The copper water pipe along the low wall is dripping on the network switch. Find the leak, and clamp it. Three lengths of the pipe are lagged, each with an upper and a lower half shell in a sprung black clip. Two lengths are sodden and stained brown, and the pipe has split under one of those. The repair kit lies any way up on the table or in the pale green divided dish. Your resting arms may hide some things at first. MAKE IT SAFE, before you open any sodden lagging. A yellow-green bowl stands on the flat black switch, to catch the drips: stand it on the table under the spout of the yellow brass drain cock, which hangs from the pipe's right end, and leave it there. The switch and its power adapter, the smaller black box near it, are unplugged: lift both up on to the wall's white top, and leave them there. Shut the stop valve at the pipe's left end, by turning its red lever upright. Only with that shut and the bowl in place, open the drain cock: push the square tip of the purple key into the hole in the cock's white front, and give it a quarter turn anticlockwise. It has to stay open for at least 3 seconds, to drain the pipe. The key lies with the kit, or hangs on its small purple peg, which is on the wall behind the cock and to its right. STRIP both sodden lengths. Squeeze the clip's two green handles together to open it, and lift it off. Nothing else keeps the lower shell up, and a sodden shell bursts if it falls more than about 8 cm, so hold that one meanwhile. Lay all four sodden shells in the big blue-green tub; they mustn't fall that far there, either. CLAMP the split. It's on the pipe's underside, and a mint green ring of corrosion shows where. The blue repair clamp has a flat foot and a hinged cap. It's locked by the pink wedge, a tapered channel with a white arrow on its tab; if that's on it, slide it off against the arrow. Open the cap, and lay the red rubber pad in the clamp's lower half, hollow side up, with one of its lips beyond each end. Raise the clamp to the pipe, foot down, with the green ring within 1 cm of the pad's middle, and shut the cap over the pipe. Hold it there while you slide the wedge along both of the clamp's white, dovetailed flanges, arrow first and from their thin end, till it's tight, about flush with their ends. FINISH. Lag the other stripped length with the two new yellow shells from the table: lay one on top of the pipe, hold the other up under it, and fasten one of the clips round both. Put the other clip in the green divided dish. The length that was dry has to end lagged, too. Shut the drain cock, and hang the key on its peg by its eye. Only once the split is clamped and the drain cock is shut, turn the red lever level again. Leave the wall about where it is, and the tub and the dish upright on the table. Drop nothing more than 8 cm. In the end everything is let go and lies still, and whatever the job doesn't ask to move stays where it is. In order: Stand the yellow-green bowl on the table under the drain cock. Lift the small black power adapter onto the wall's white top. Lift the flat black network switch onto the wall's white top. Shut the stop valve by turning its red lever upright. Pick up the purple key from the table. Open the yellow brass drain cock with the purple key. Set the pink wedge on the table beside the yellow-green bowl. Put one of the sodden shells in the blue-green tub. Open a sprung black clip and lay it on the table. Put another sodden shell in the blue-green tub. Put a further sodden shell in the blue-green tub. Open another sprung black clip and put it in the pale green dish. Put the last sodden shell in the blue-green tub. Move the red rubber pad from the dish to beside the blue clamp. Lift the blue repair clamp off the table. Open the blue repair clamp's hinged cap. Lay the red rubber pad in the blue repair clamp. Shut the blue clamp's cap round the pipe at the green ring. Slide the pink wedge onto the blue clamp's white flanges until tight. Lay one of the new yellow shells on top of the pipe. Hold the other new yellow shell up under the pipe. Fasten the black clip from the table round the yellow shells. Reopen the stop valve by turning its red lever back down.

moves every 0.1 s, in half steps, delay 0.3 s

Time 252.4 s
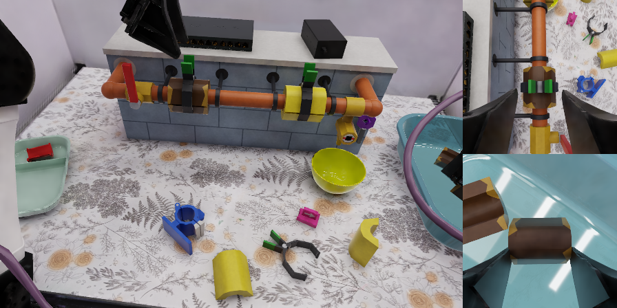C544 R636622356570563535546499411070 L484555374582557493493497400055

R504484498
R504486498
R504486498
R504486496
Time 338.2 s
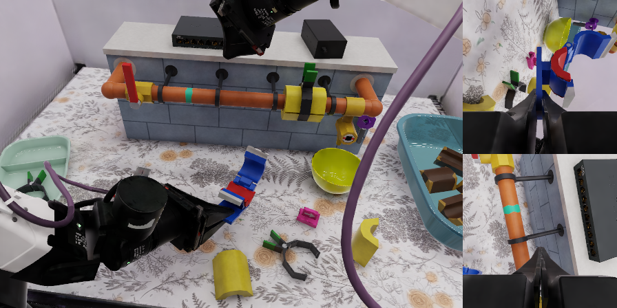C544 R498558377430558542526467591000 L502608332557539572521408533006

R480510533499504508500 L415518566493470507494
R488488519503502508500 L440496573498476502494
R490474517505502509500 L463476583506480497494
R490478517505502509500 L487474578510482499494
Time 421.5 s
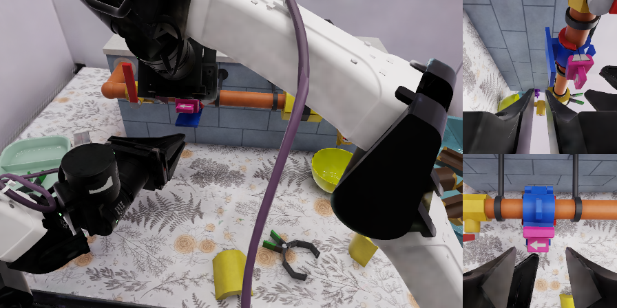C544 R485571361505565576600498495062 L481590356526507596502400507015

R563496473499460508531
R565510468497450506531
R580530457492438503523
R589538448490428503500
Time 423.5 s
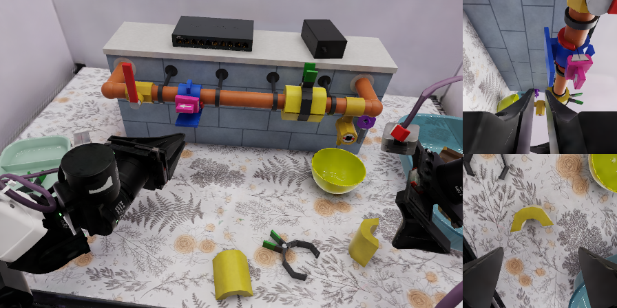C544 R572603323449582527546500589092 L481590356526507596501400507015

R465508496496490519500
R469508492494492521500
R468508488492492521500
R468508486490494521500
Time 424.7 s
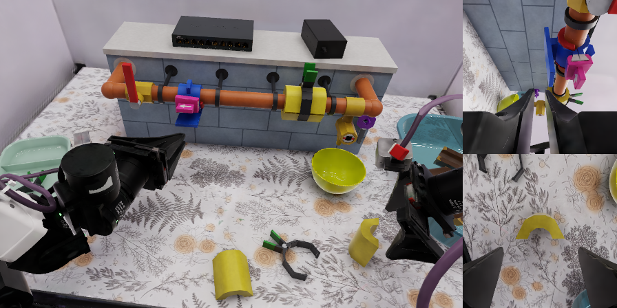C544 R568607322440577520533502594092 L481590356526507596501400507015

hold
hold
hold
R500516504
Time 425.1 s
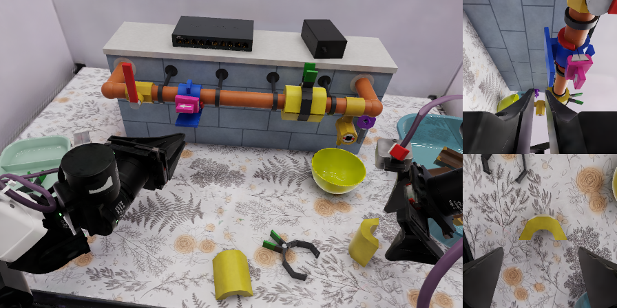C544 R567607322439577519533503594092 L481590356526507596501400507015

R496532504500500496500
R494546505
R497550510501502494500
R500546518505506493500
R503542522507506493500
R503526524507506495500
R505512524506506497500
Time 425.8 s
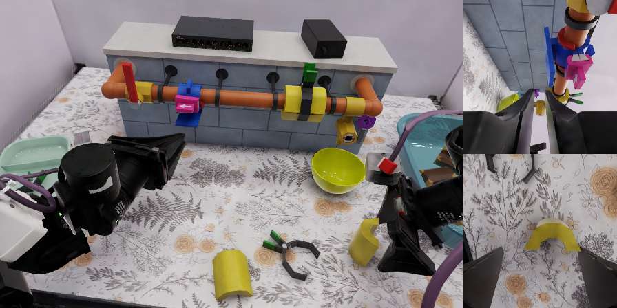C544 R565614319438577515530506595092 L481590356526507596501400507015

R506502521506506497500
R506500517506506497500
R506500513504506498500
R506500513504506498500
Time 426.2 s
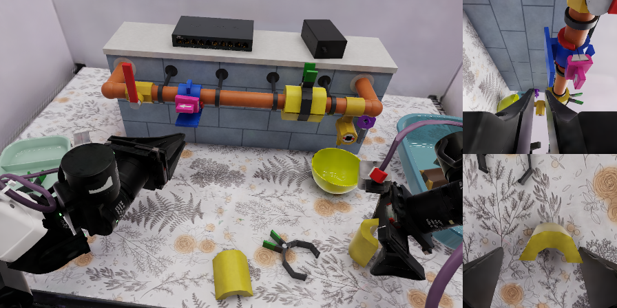C544 R564617320438577516531505595092 L481590356526507596501400507015

R505500511504504498500
R505502509
R505502506
R504502504
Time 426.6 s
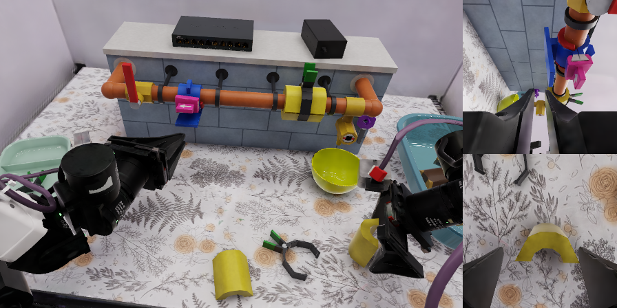C544 R564617321439577517531504595092 L481590356526507596501400507015

R504502500
hold
hold
R502500500500500500460
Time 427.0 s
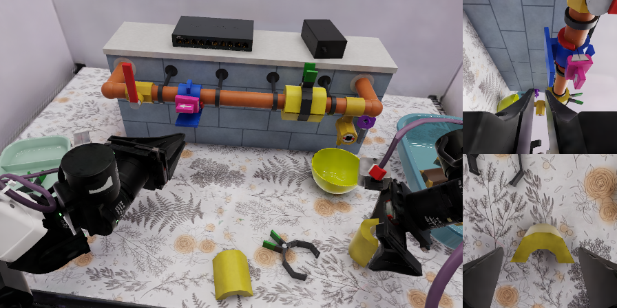C544 R565617322439577519533502595092 L481590356526507596501400507015

R502498500500500500460
R502498500500500500460
R500498500500500500460
R500498500500500500460
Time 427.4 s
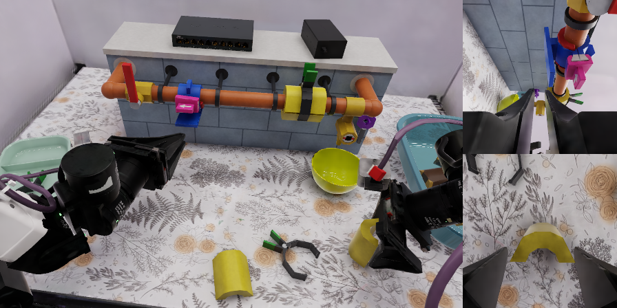C544 R565618322440577519533502594071 L481590356526507596501400507015

R500498500500500500460
hold
hold
hold
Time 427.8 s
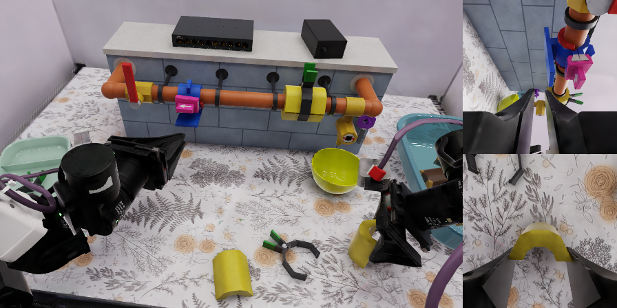C544 R565618322440577519533502594061 L481590356526507596501400507015

hold
R501458506 L523502487501504506500
R501418510504500500490 L545502475501508512500
R501382512506500499490 L583502450505514522500
R501366510506500501490 L607502433508518531500
R483386508506502515490 L618506424509518541540
R465408510508502531490 L618508422511516545540
R429438512509502557490 L616510422512516549540
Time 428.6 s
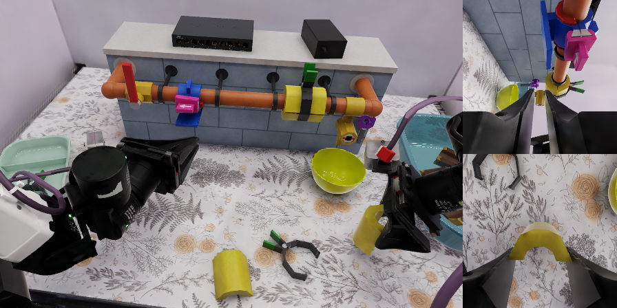C544 R565606325440577522533498594061 L490588351533506594504400505015

R399448518513502579490 L616516422512516551538
R402456523515502579490 L614520422512516553534
R416462526514500569490 L618524420514518555519
R443458529514498549490 L605530434512518551500
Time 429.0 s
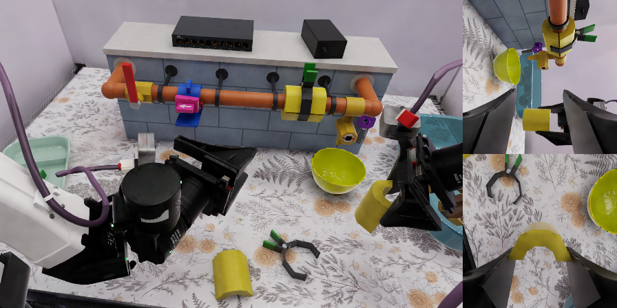C544 R561595326432569526535498594061 L512586338546506589518402497065

R463462526512496531490 L595534447512518549500
R476472517510496519490 L559528487508508537500
R481480508508496513490 L536520514507502525500
R485486506505496511490 L512518515504500518500
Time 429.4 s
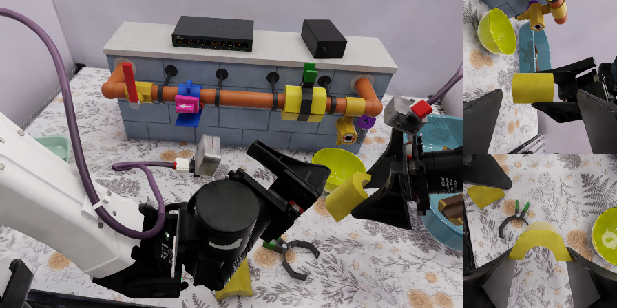C544 R552592328418547532538504592061 L533585326555510583533406489091

R486490504505496509490 L501518510504500514500
R490492501503496508490 L496516504504500514500
R494496501502496504490 L498516500503502512500
L498514500503502512500
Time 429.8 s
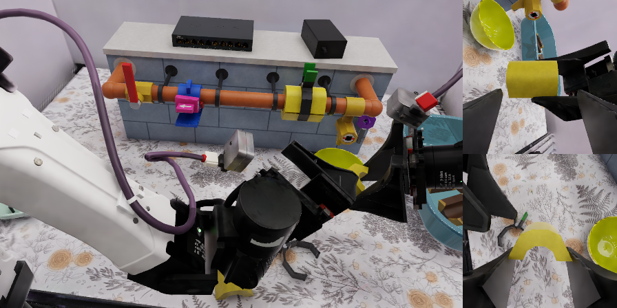C544 R550590330416543533538504592061 L540586326556512582540409486091

L498514500501502510500
L498514500501500510500
L498510500501500506500
L498506500
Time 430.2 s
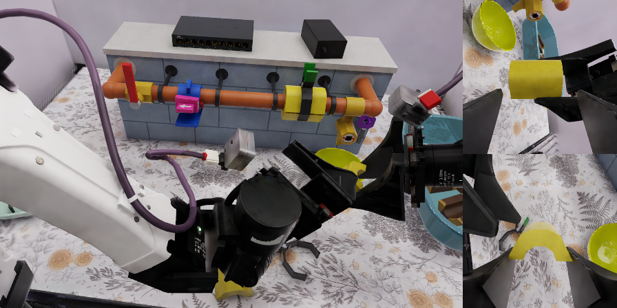C544 R549589330414540532536504593061 L540586327556512582542410485091

hold
hold
hold
L510498519500502500500
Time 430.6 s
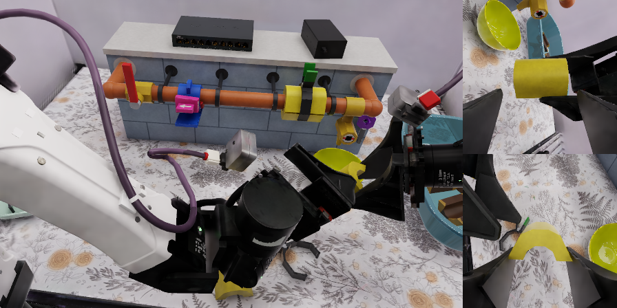C544 R549589330414540532536504593061 L539588327556514582545412485091

L520500536498504498500
L530496547498506498500
L533494544500506496500
L536494532500508496500
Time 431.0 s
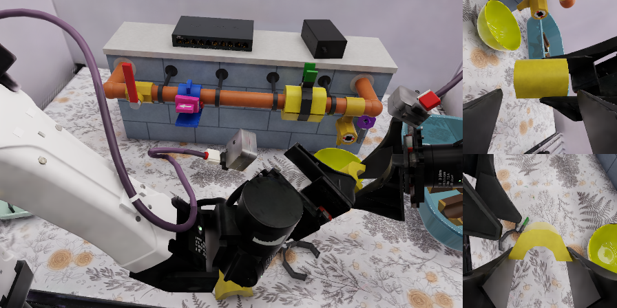C544 R549589330414540532536503593061 L540588328555514582545412485091

L535496526500508496500
L524498515500506496500
L513498505500504498500
L508496497
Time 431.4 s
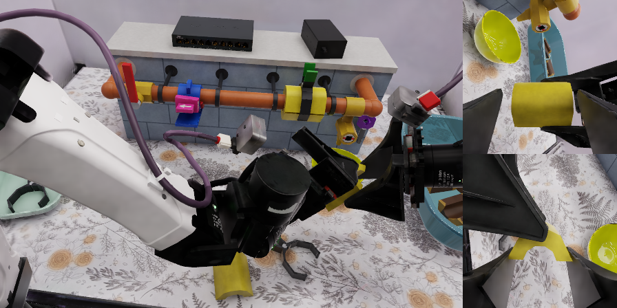C544 R549589330414540532536503593061 L544589336556515582545412485091

L506494495
L506492495
L506492495
L506492495
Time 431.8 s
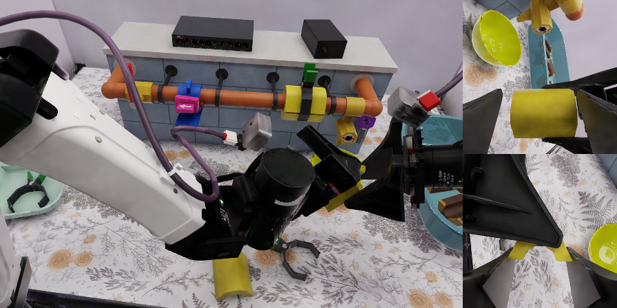C544 R549590330414540531536504593061 L545590338557516581546412485091

L506492495
L506492495
L506494495
L504494496
L502496498
L502496500
L502496500
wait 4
L500500500500500500460
L498502500500500500460
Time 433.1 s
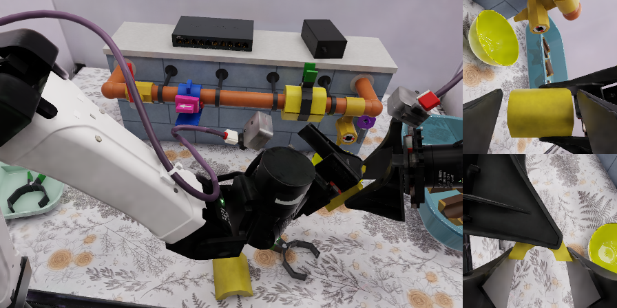C544 R549590330414540532536504593061 L546589338557515581545412485091

L498500500500500500460
L498502500500500500460
L498502500500500500460
L500502500500500500460
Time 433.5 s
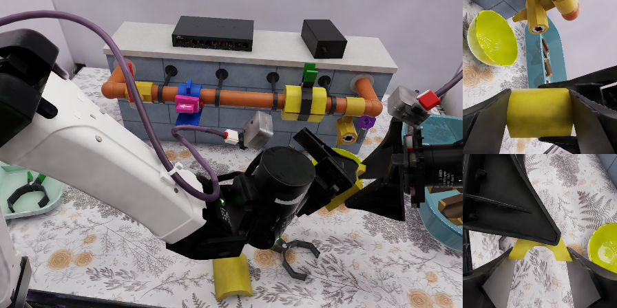C544 R549589330414540532536504593061 L546589338557515581544412485069

hold
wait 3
R498500500500500502526
R498500500500500502526
R498500500500500502525
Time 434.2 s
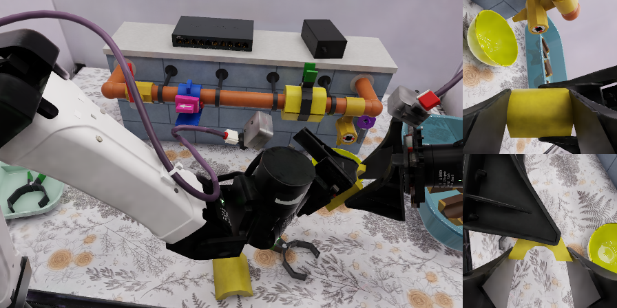C544 R549589330414540532536504593061 L546589338557515581544412485069

hold
hold
hold
hold
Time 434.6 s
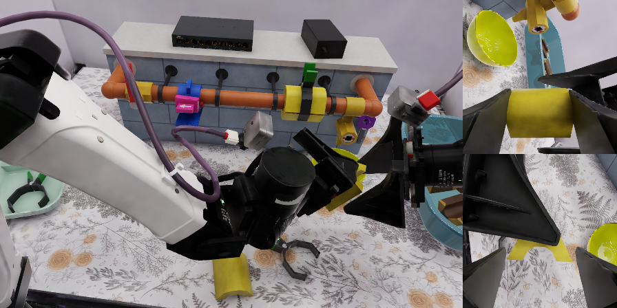C544 R549589330414540532536503593086 L546589338557515581544412485069

hold
R500502496
R500502496
R500502496
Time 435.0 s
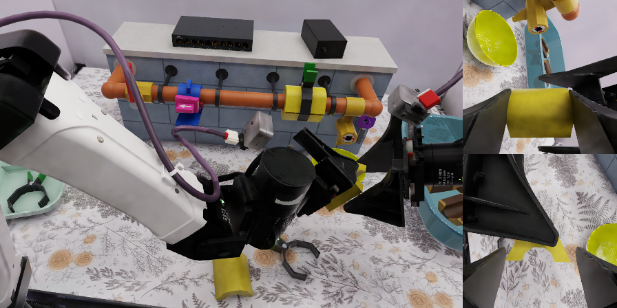C544 R549589331414540532536503593086 L546589338557515581544412485069

R514490496
R528478497498502500500
R539472491
R545464489
R539472475 L480478500503496512490
R534480466500492500500 L460456501507490523490
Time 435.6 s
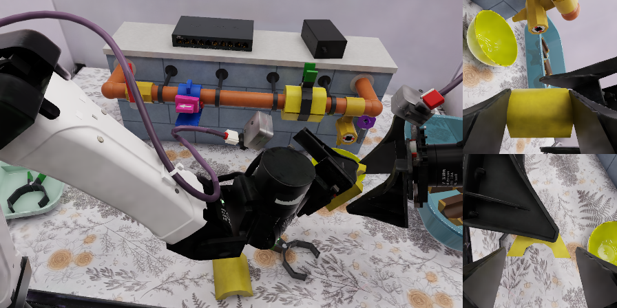C544 R551589330414540533537504593086 L546589338557515581544412485069

R514512444494482499500 L434436504513486543490
R496538426492476497500 L414412506518482554490
R478550418491468495500 L406408509520478566490
R472554415493466495500 L398424510519476576490
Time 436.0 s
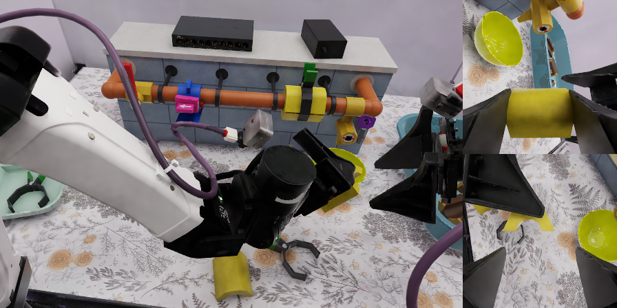C544 R559586329415541534539504592086 L543588338555518581550415484069

R469552427499468492500 L390446523518474585490
R469552439503468488500 L381458536518474590490
R458550448502470486500 L389468553516474591490
R451548459504472485500 L399470568516476589490
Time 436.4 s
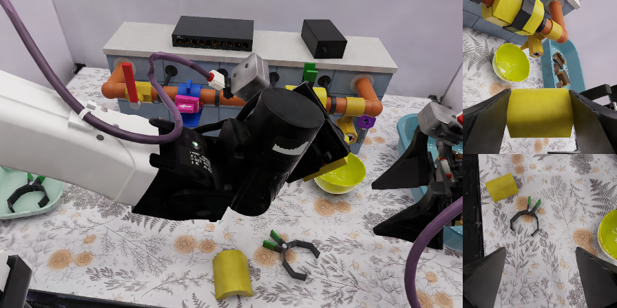C544 R556591321412541523527504596086 L534572339544521587569430482069

R437546475502478486500 L405466587518474583490
R430544490499484488500 L411468597518474583490
R424544503497488488506 L430480595514480573490
R423544513495494489506 L446482589511486561490
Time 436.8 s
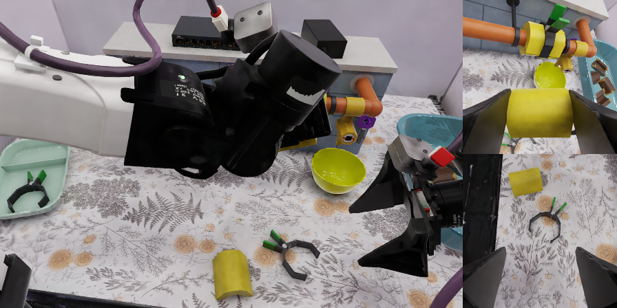C544 R549597314410543510512501599086 L524565344530527591589457483069

R422544519497496488505 L461490579507490543490
R420542523499498488500 L474492573505494530490
R414528536505498491500 L488500570504496518490
R407514547509498493500 L498502571505498507490
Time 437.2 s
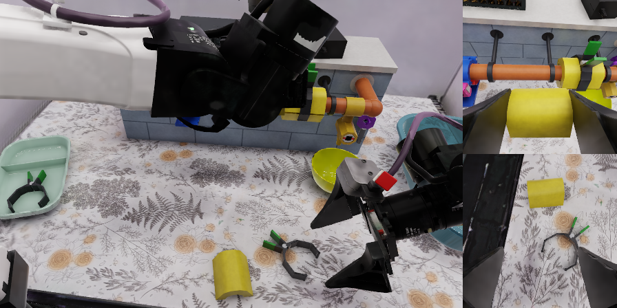C544 R535603309412547494495502600091 L514561360512527596599491490069

R414518544510498497500 L504500568
R422522539510498499500 L508498566
R451532532510502501500 L507488545504502496490
R476544523510506499500 L509482527503502494490
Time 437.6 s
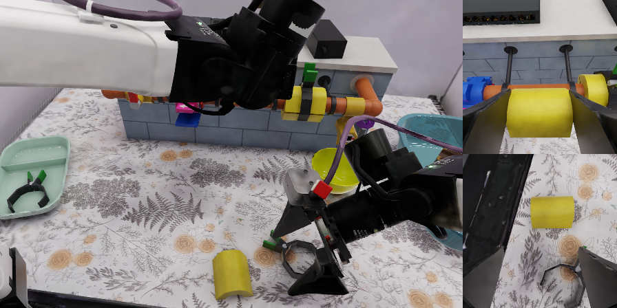C544 R521609308415550485486506599092 L511564370506528596600503493069

R492532521510508499500 L508478513503500494490
R502524514508508497500 L505478509505500493490
R500512514508506497500 L503480510503498494490
R500506514508504497500 L501484508504498496490
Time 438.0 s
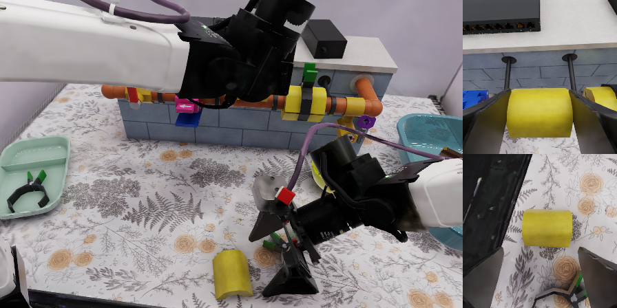C544 R514615309415550483483506598092 L511566376507528596600504492069

R503508510506504497500 L501486508
R503510508504504496500 L499492506
R503510508504504496500 L496496504
R503508506 L496500502
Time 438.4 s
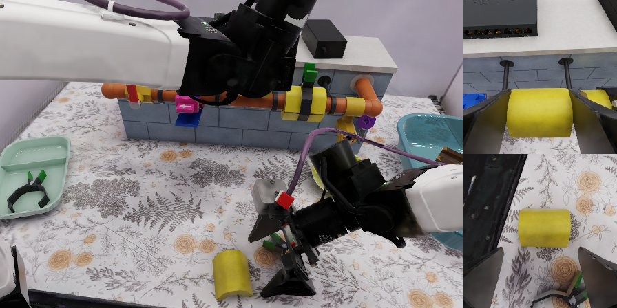C544 R514616310415550484484504599092 L512564376508527596600502491069

R502506502
R502504500
hold
hold
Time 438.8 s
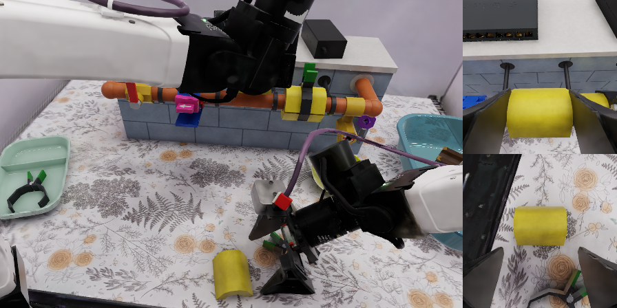C544 R514617311415551487486502599092 L512564377507526596600502492069

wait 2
R489510495 L488526499499496506490
R479522494 L478552501496494515490
R473530493 L478562501496494515490
R472530499 L480568498496496515490
